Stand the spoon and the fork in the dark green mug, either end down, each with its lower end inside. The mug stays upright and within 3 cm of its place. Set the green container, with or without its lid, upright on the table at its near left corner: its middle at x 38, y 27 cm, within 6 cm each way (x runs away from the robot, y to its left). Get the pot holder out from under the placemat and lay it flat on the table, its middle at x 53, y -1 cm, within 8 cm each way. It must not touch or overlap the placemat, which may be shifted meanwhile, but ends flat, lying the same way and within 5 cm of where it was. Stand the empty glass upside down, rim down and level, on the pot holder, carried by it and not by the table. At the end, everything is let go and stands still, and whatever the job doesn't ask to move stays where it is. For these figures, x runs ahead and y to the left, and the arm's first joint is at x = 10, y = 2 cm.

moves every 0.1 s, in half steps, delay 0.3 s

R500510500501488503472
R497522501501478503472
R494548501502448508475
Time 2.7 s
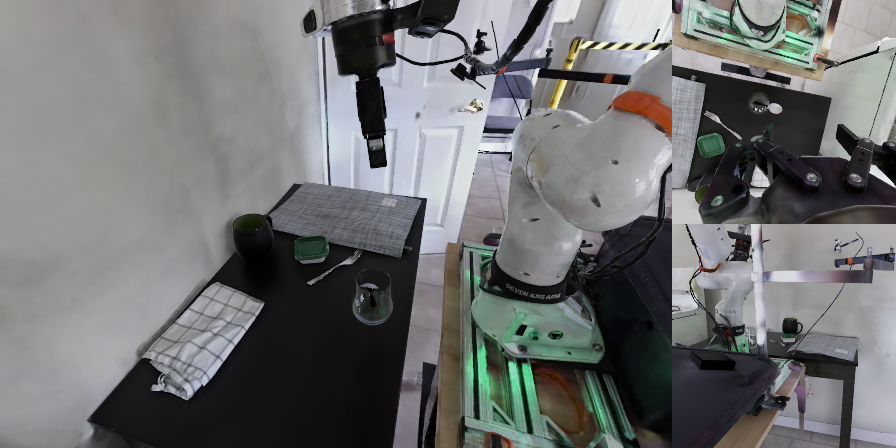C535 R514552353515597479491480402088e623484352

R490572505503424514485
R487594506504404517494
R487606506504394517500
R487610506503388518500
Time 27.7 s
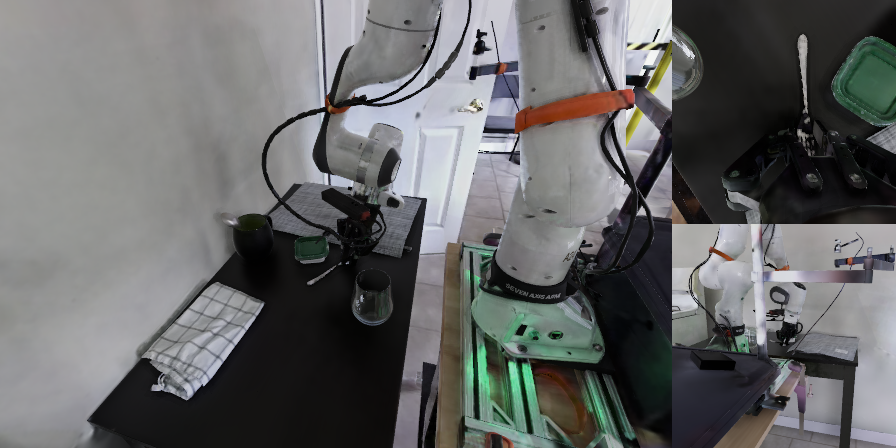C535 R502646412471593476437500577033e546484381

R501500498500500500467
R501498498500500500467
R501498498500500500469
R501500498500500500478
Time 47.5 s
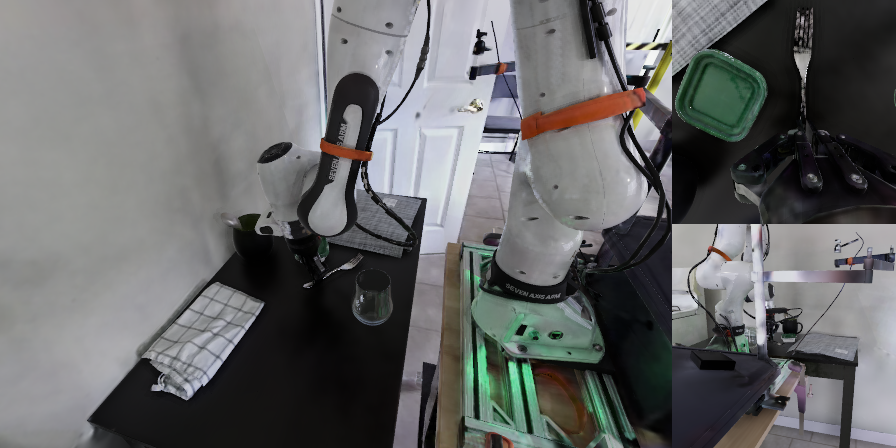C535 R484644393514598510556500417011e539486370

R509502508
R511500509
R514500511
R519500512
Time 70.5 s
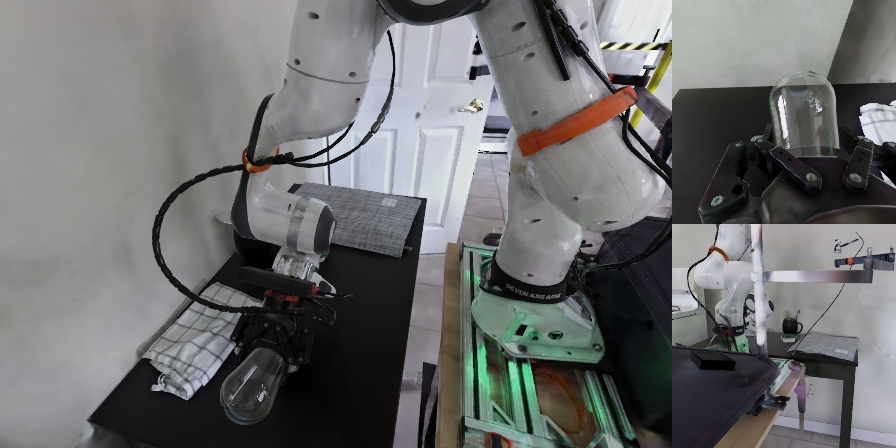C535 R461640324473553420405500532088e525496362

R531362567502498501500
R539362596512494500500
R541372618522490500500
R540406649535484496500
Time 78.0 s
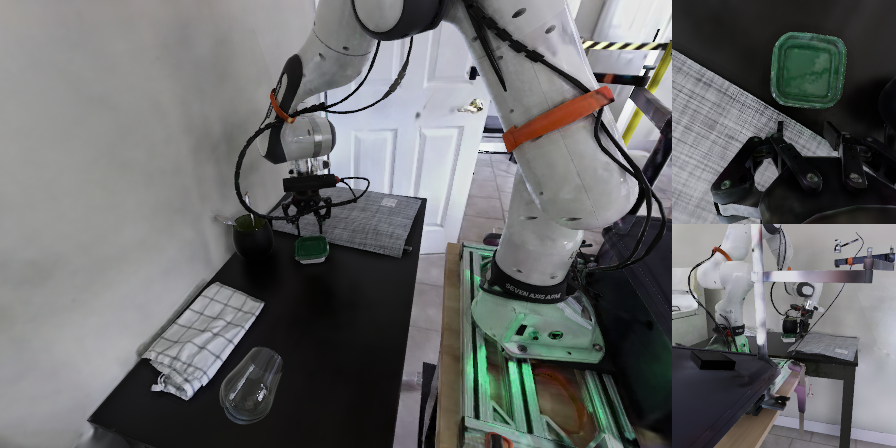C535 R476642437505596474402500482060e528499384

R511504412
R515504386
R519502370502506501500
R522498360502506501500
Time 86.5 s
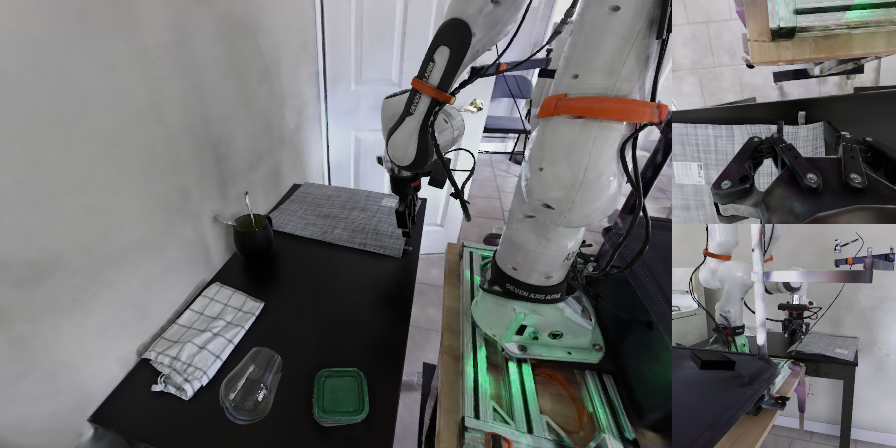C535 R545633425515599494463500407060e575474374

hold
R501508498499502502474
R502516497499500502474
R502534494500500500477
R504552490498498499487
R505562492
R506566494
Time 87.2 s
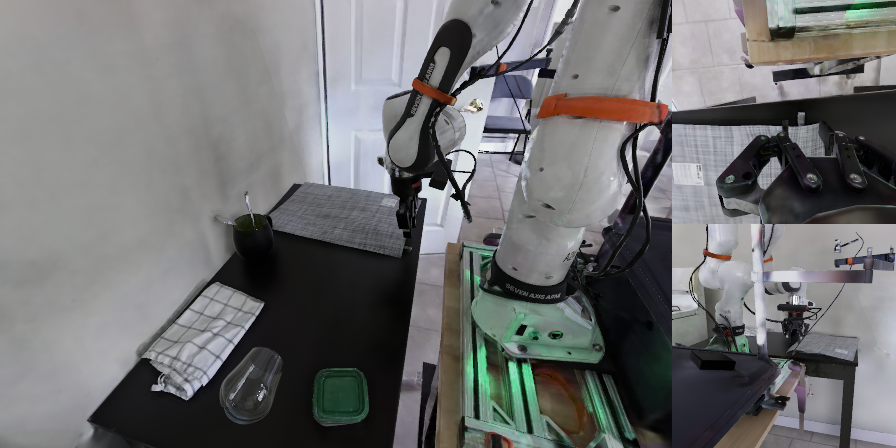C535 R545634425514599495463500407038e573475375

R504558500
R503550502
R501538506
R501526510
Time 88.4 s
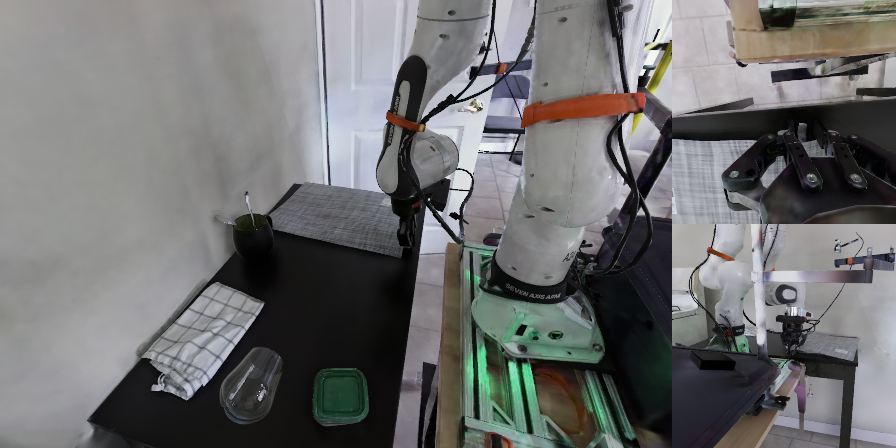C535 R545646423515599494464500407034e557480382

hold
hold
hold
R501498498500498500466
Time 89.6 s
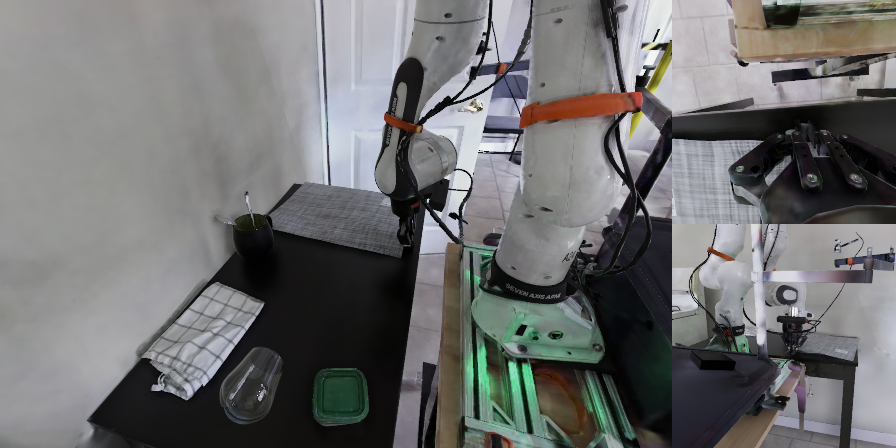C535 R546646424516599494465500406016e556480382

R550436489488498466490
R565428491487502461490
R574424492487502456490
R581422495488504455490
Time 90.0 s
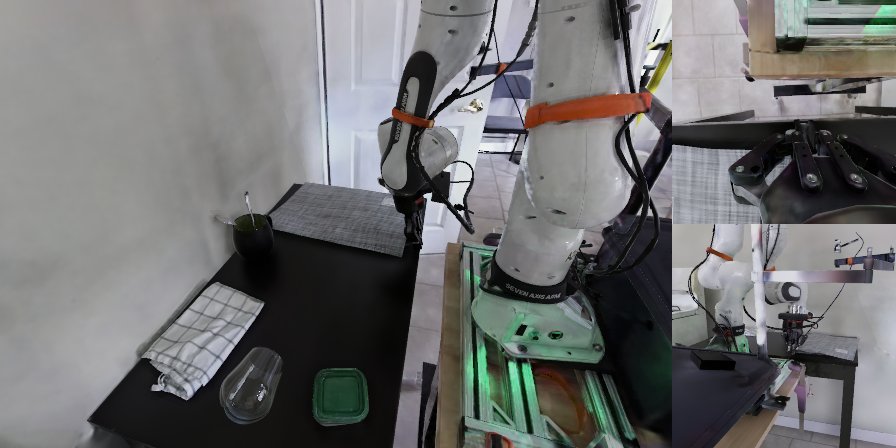C535 R552643423528596491469500405016e559479380

R586420495490504456490
R590414496492502460490
R592410497493502462490
R586402495496502469490
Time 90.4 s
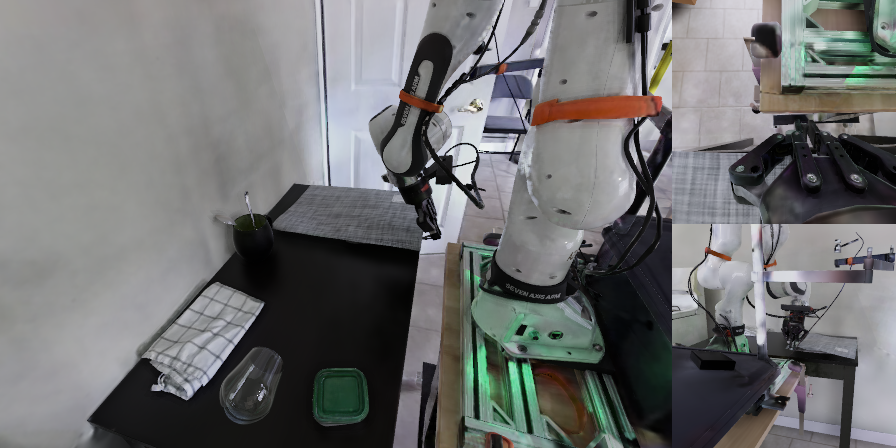C535 R566632422550585482470497405016e566476378

R579394496499504476490
R562382496502504485490
R547374497504504493490
R525366497506504502490
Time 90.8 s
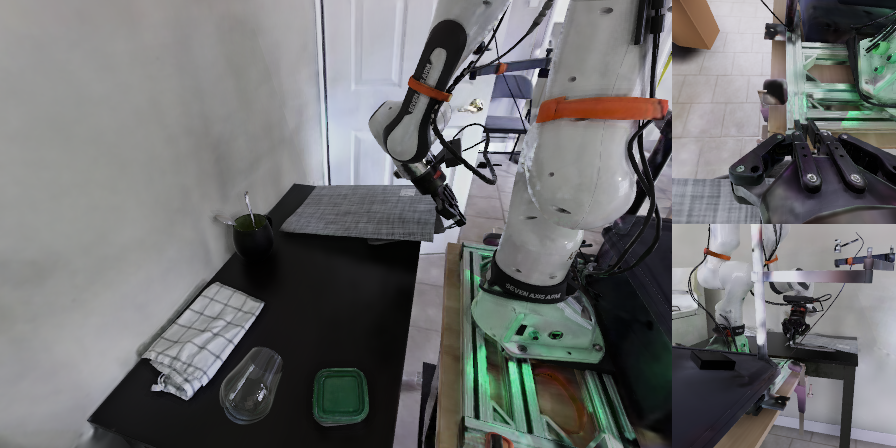C535 R580620421565572477470497405016e575475375

R513360499509504508490
R489356502513506513490
R473356504514508519490
R446360503516520524490
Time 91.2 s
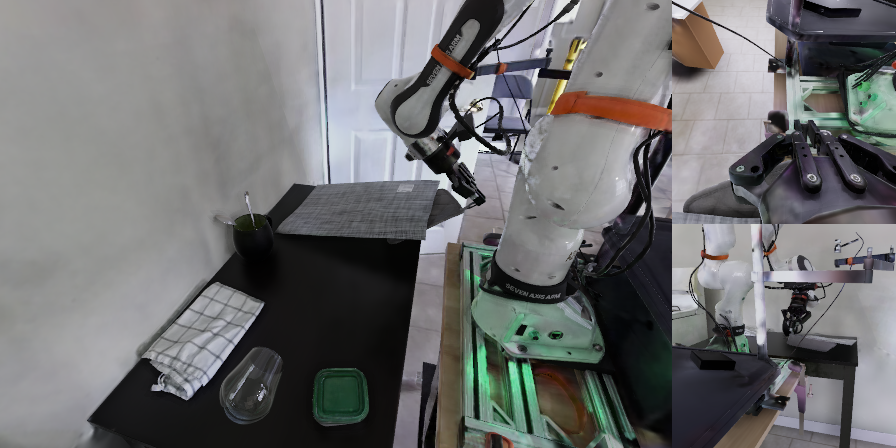C535 R585605420569568475469497405016e589474369

R424368497517534530490
R398386492521552530490
R385402491522564528490
R370430488522574521490
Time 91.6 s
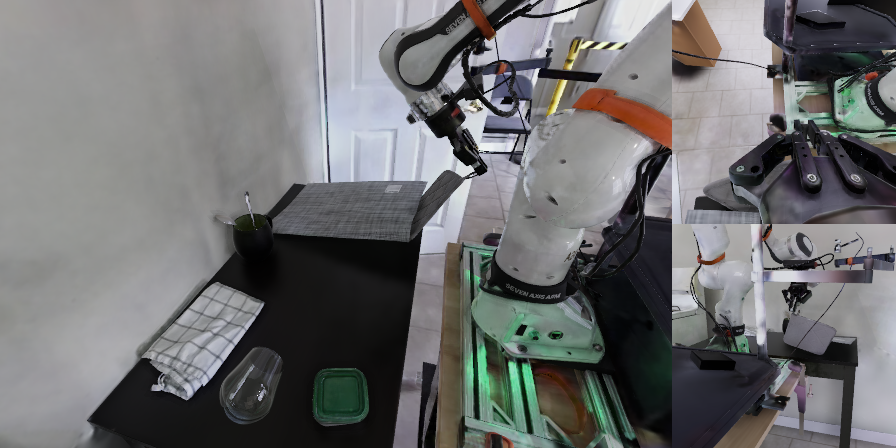C535 R581585421561575475464499407016e606476359

R363452489520582513490
R355470489521586508490
R350484494520588506490
R346494497520588506490
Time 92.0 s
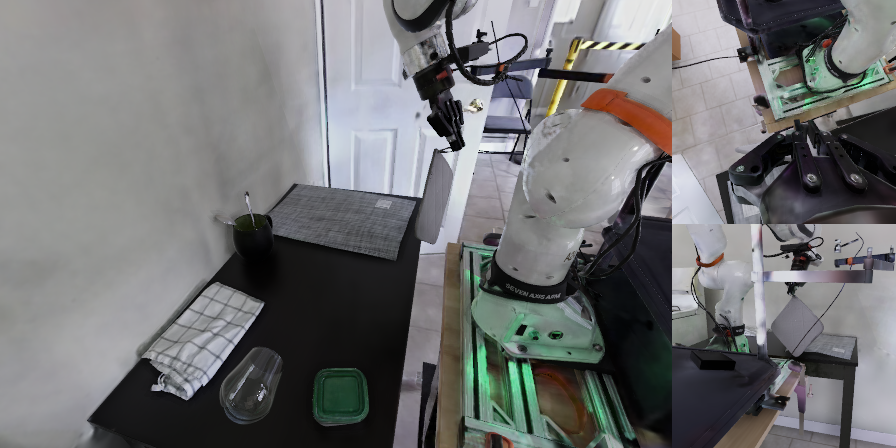C535 R560570418535587467433499425016e611478355

R346498497520588506490
R348506486519582503490
R350512476519576500490
R351522462518566497490
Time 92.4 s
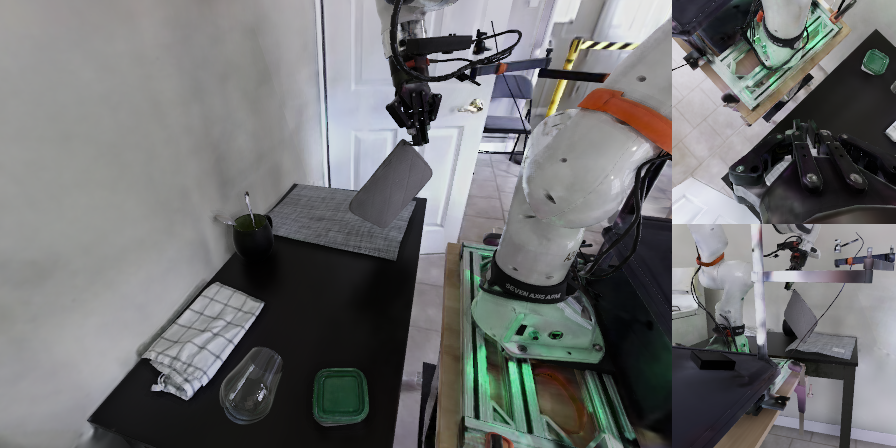C535 R537568416514592464409499460016e607476355

R353532452518560495490
R352538446518558495490
R351540443517556496490
R356538444515554495490
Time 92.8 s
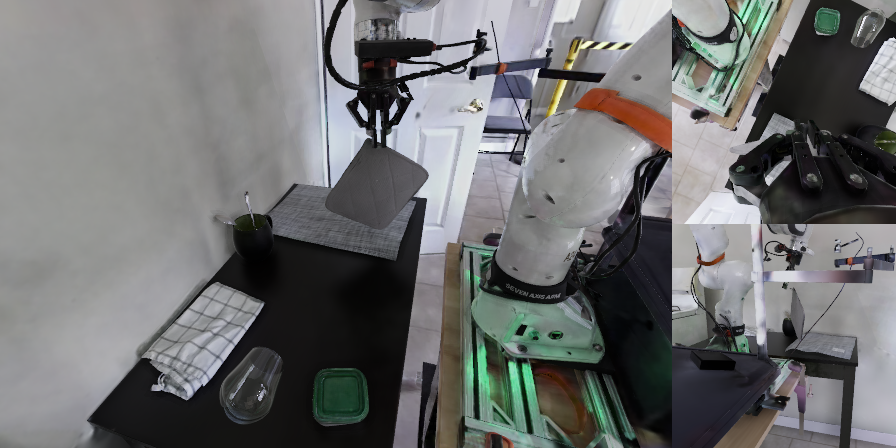C535 R515568411502595470400499492016e602475354

R362536445514552497490
R388530457511544498490
R411524469508536498490
R443514485504524498490
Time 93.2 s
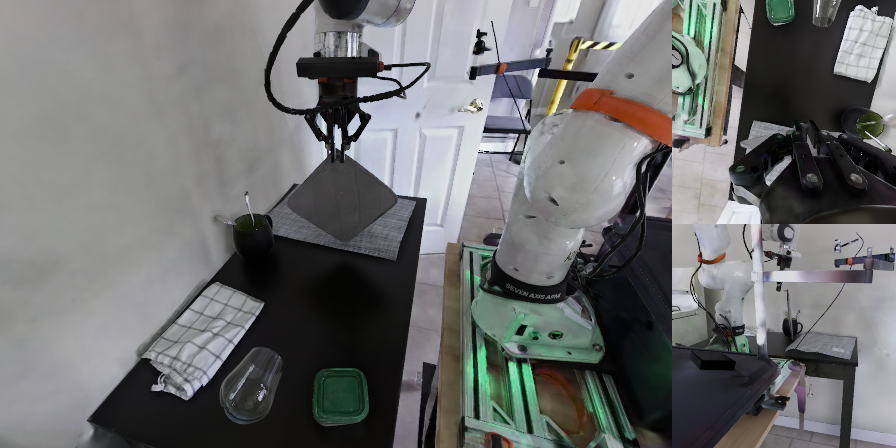C535 R496572403497598478401500514016e596474355

R465508495501516498490
R478504500498510499490
R484502499500508500490
R485502498500508500490
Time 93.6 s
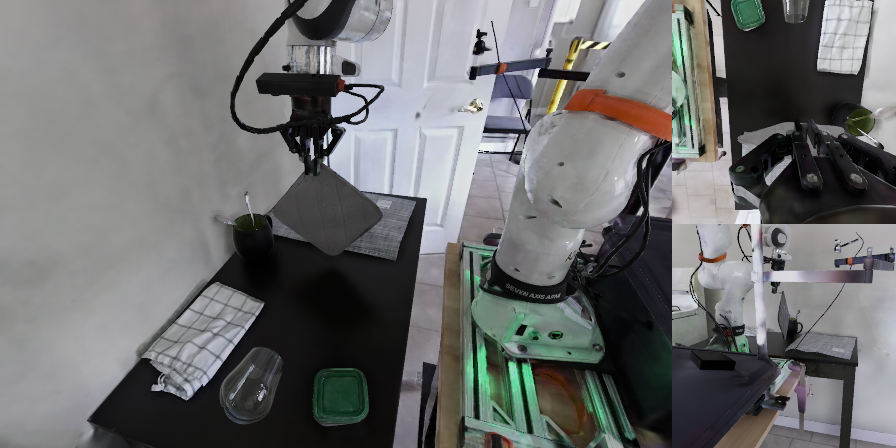C535 R485575398495598483404500527016e590473356

R487504499500508500490
R488504497
R490504496
R492502497
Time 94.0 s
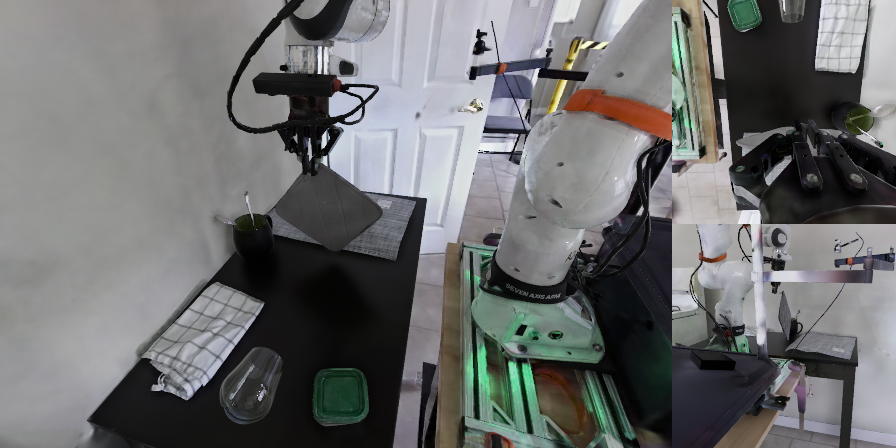C535 R484575399495598484405500530016e589473356

R497502498
hold
hold
hold
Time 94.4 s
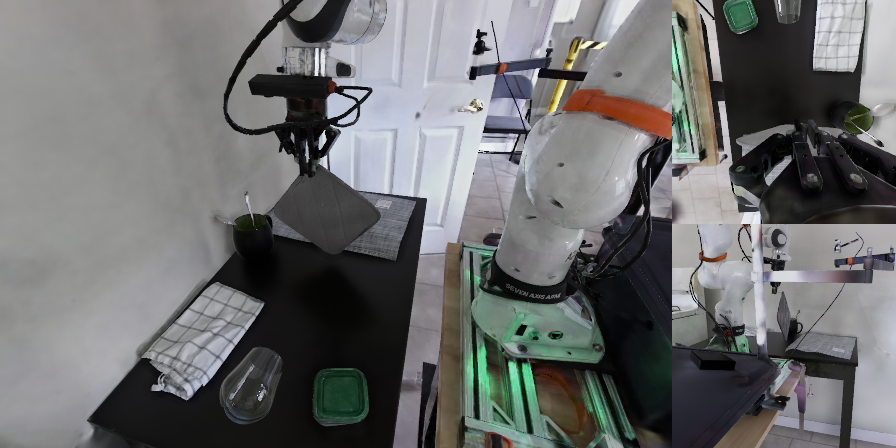C535 R483576398494598484405500532016e588472356

hold
hold
hold
hold
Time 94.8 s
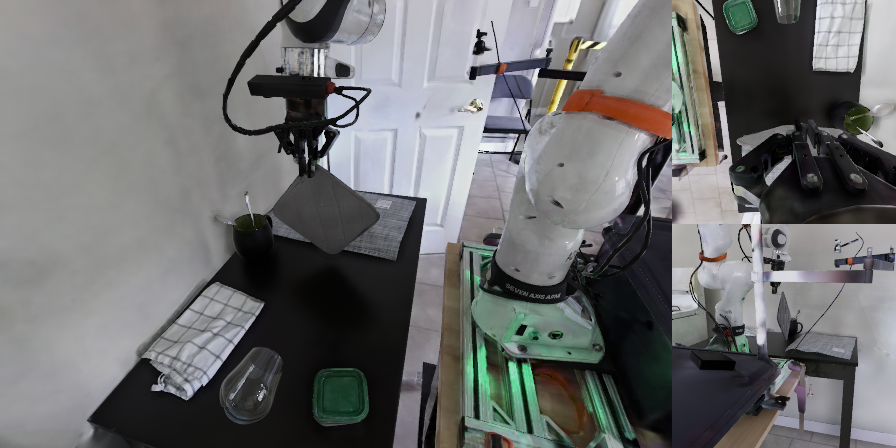C535 R483576398494598484405500532016e588472357

hold
hold
R500506496
R498514489
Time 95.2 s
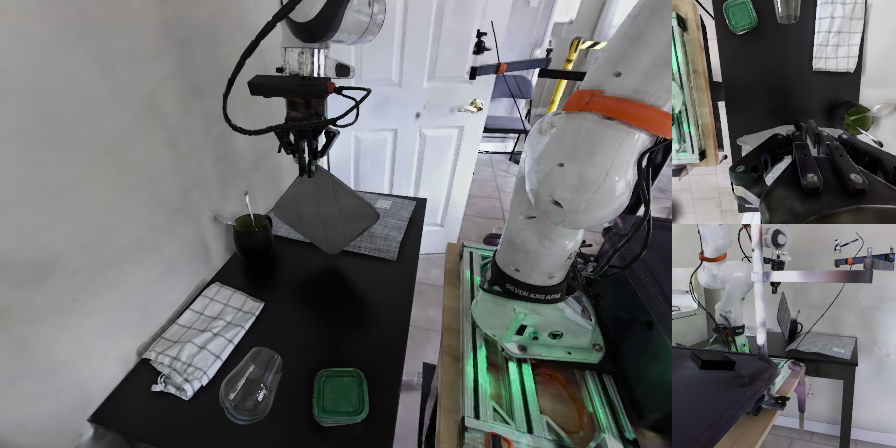C535 R483576398494598484405500532016e588472357

R489528465
R484542440
R474554407
R468562387
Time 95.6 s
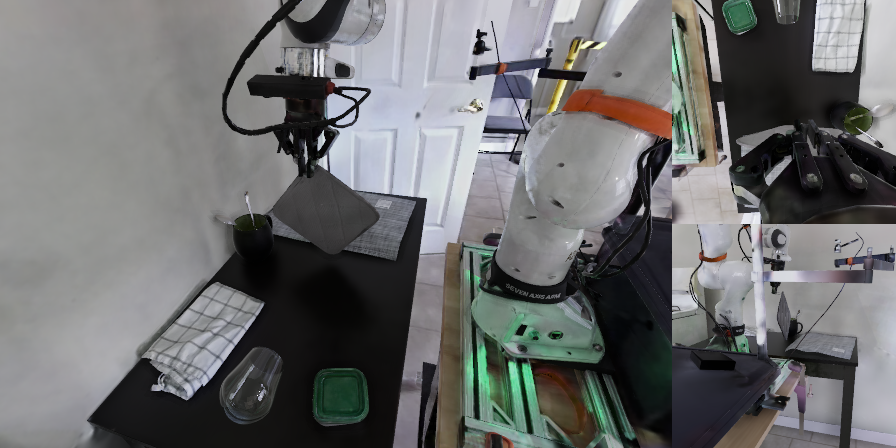C535 R482576397494598483405499532016e587472356

R465572376
R466582374
R469598381
R472610387
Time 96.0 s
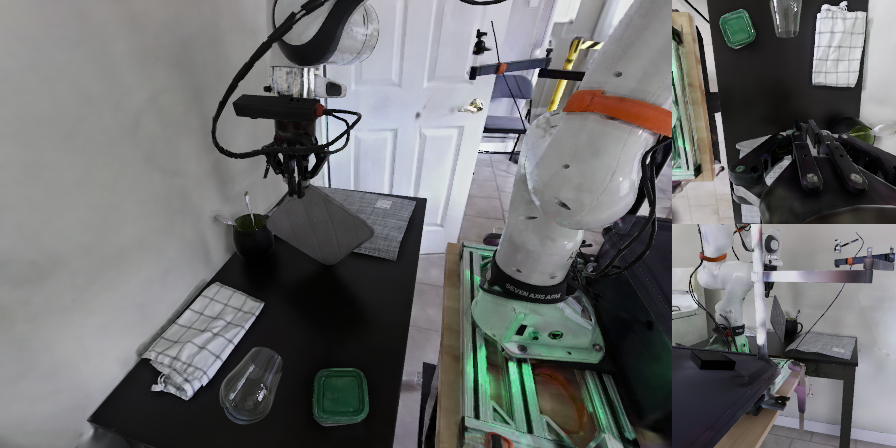C535 R477582385494598483405499531016e585472356

R473624400
R474632407
R478638419
R480642428
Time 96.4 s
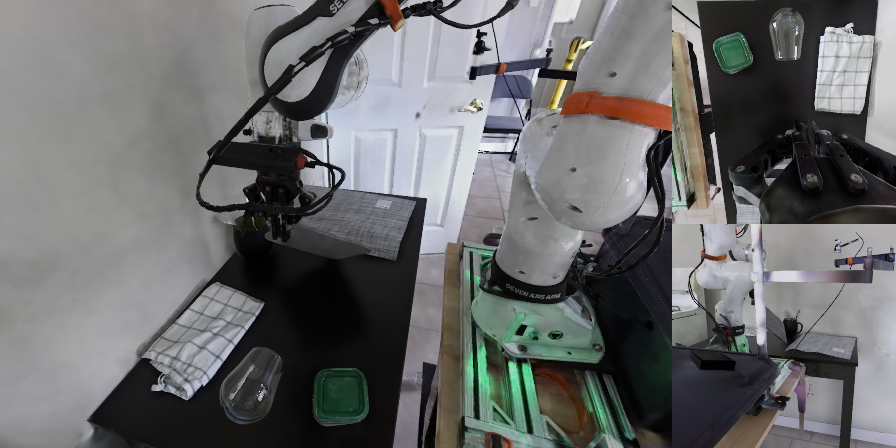C535 R471595366493598484405498531016e578472356

R483640442
R486636451
R489624462
R487614468
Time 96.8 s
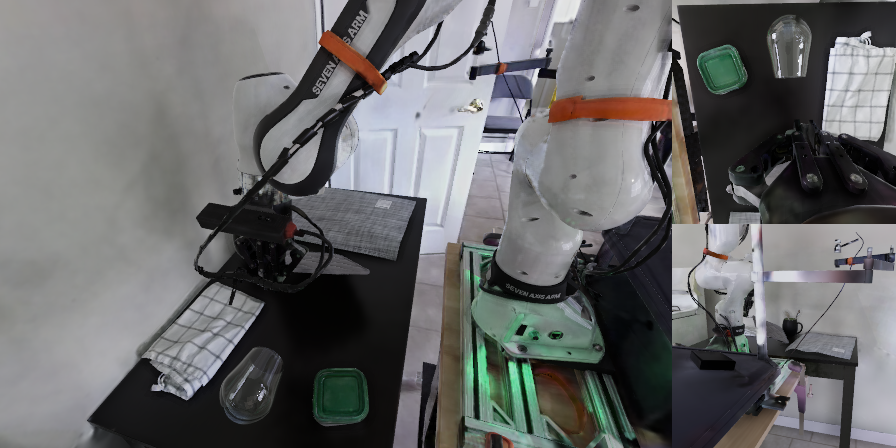C535 R468613353493598484405498531016e563475358

R486596477
R487582480
R488566485
R491556487
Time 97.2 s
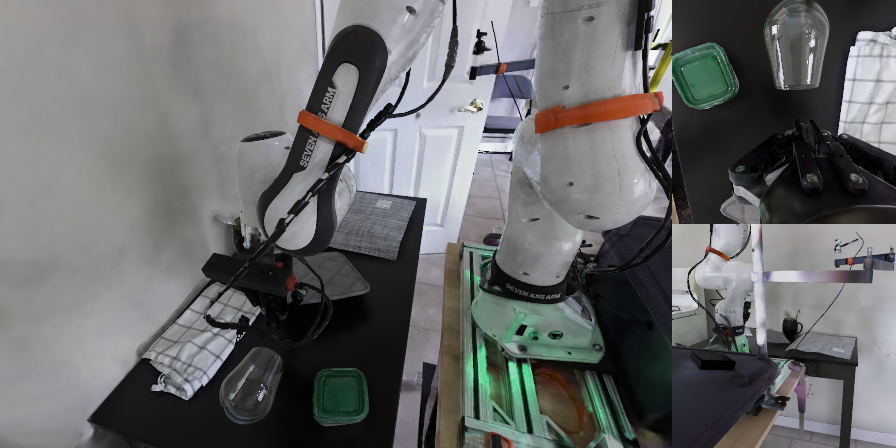C535 R467633348494599485405499532016e546481359

R493544488
R496534488
R498522489
R498512489
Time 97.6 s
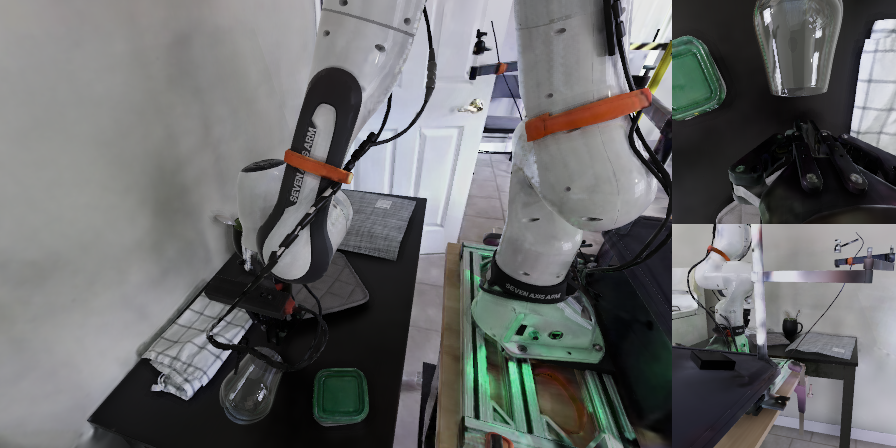C535 R466641347494599484406499533016e538485360

R498506492
R498504492
R501504491
R501504491
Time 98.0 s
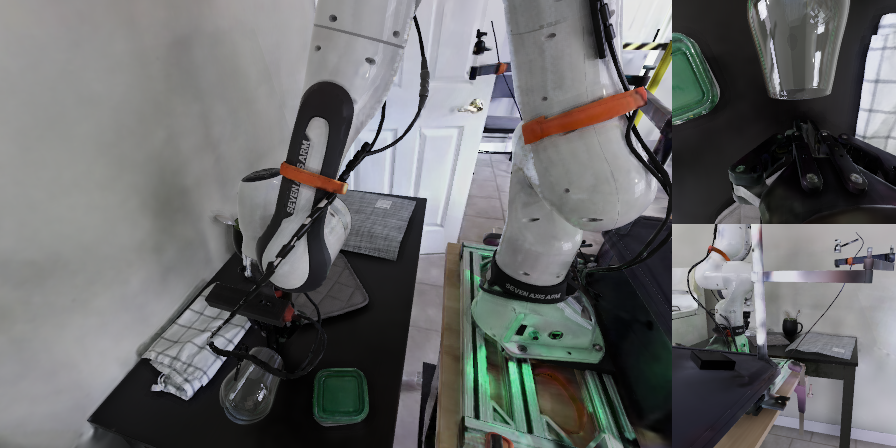C535 R465644347494599484406500533016e535487360

R502504494
R500504496
hold
hold
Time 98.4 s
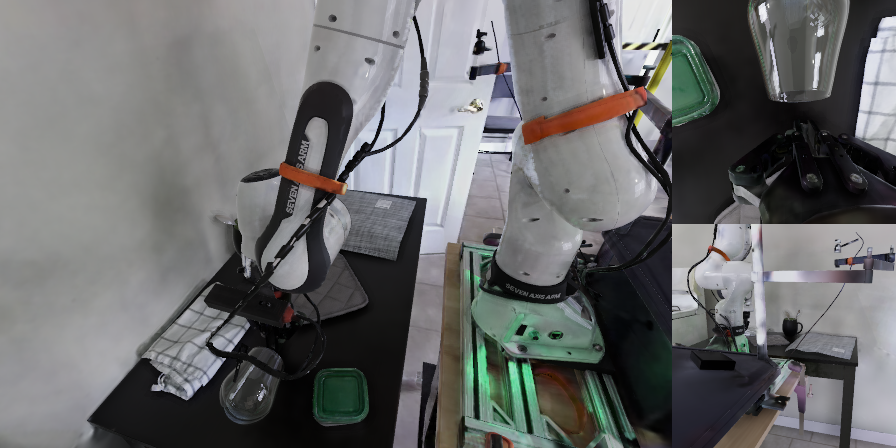C535 R465644346494599484406500533016e534487360

hold
hold
hold
R502500501500500500540
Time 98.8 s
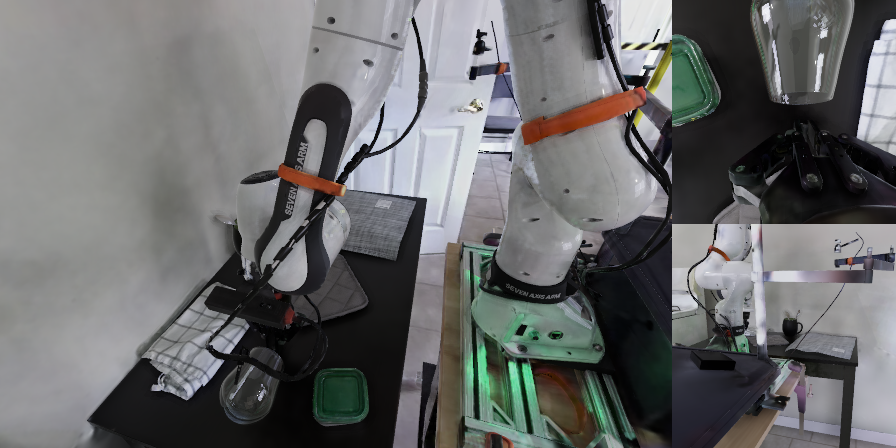C535 R465644346494599484405500532016e534488360

R502500501500500500540
R502500501500500500540
R502500501500500500540
R502486501500500500540
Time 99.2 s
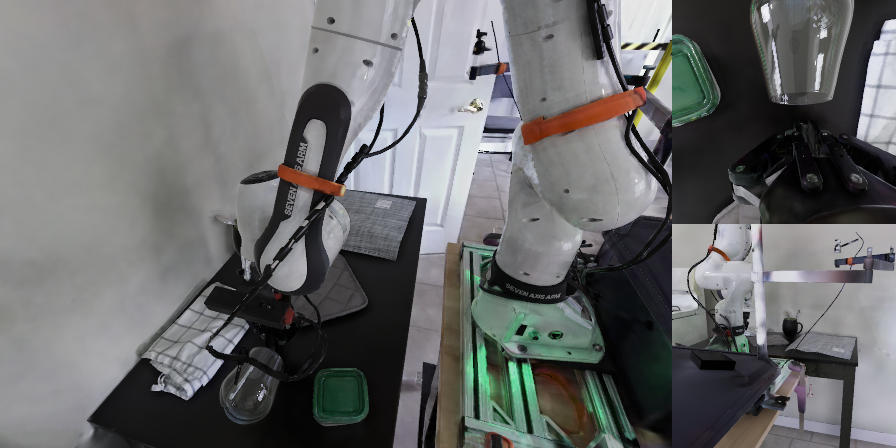C535 R465644346494598484405500532021e534488360

R501472503500500500540
R502436504500500500535
R504400505500500500526
R510378492509500494517
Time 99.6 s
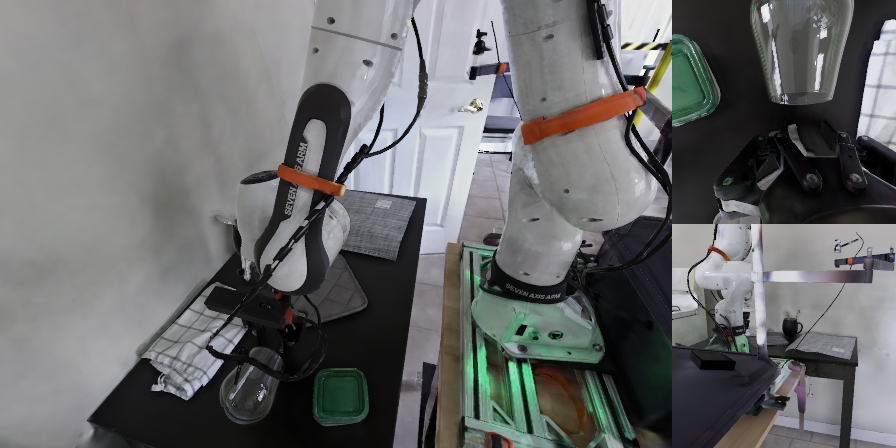C535 R465644346494598484405500532057e535487360

R515370481518502490508
R516394453538502484500
R515422429553504479500
R512456432552506481500
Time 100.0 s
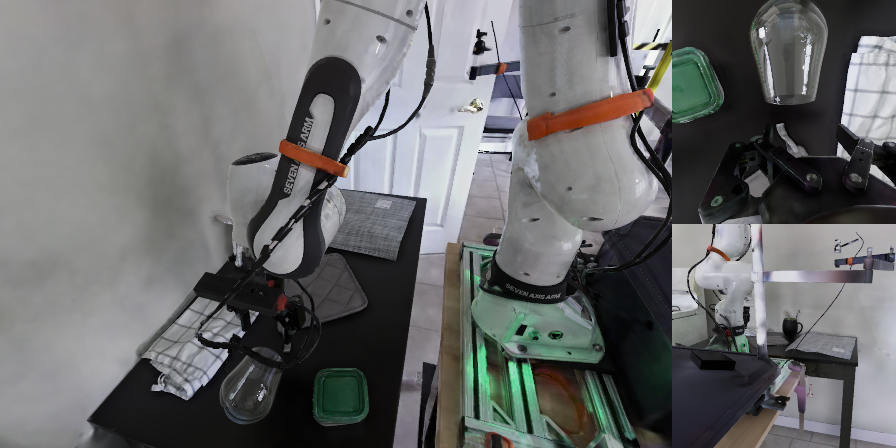C535 R463634345494599485405499530087e540484358

R504478446546506484500
R499492483530508490500
R492500512520508494500
R492502528515508495500
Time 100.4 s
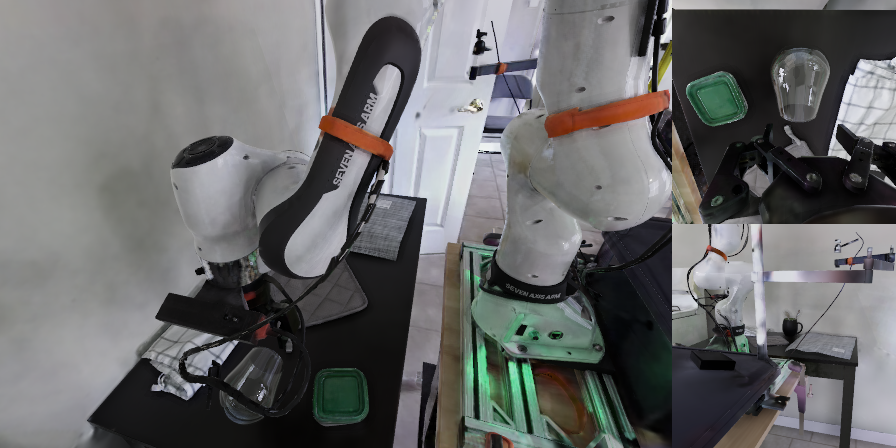C535 R465622331502600508404500528087e548480352

R495502530512506496500
R499498523509504496500
R501496517508504498500
R501496513507504500500
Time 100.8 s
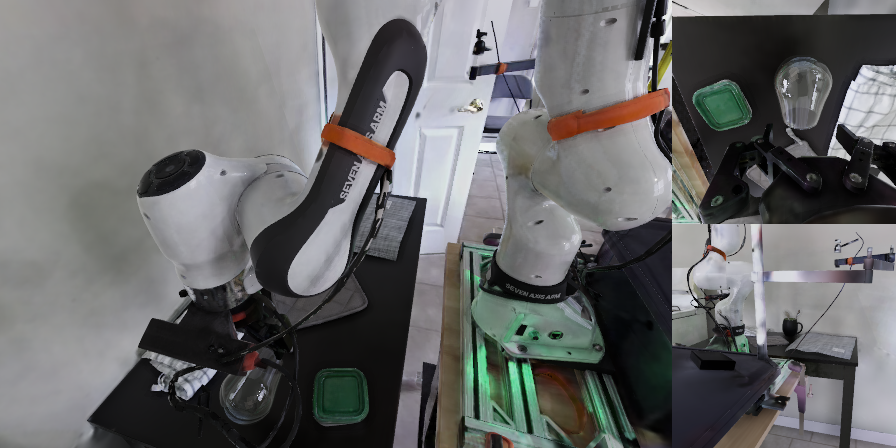C535 R464623330504599512405500530087e547481350

R501498506
hold
hold
hold
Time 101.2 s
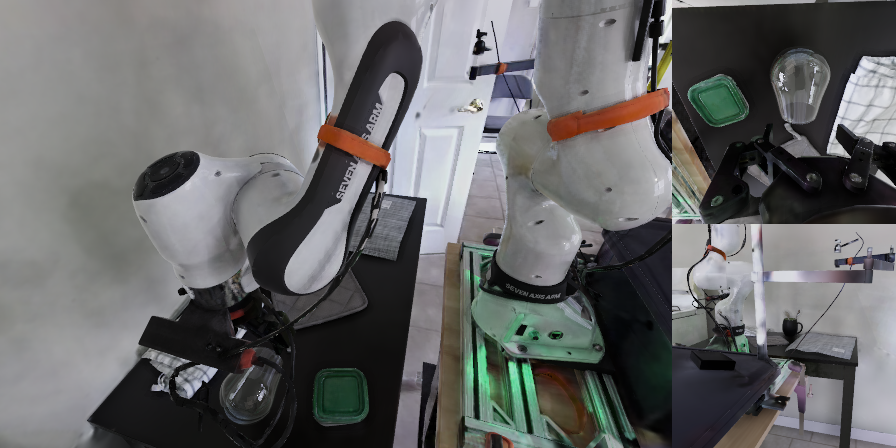C535 R464622332505599516405500531087e546481350

hold
hold
hold
hold
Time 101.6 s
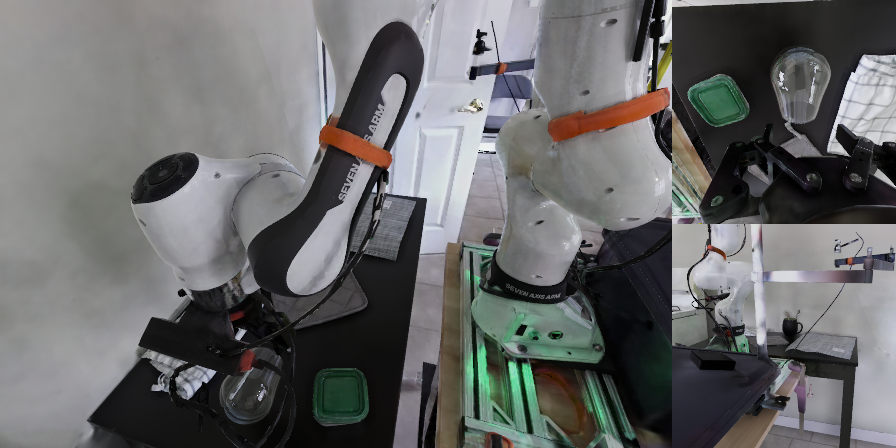C535 R464622332505598517405500532087e546481350

R499508502498496499500
R499516502
R498540503498490499500
R498560503500486500500
R494580501497486501500
R492592497496488502500
R491584487496492502500
R488574478496496502500
